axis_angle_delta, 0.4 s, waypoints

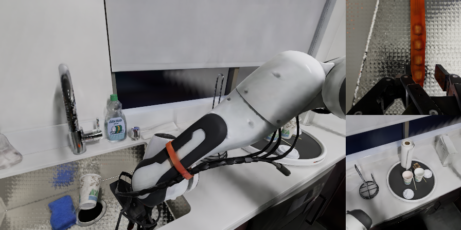R 483 521 -123, -12 33 -94, 94 34 0, 37. Camera 125 554 450, 85 -35 -40, -37 -93 5

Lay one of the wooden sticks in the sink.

position: -0.1 -0.2 0.1; rotation: -0.53 0.84 0.14 0.1; gripper: 3.8
